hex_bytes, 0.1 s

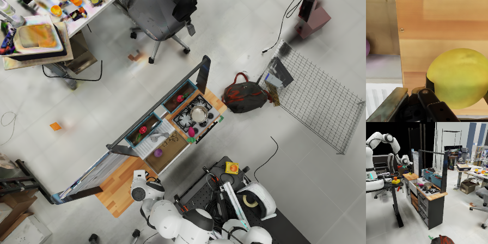R -281 1403 -114, -17 97 16, -69 0 -73, 52. Camera 1499, 0 98 18, 100 0 0

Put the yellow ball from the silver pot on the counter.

80381B8618047F5805DD4
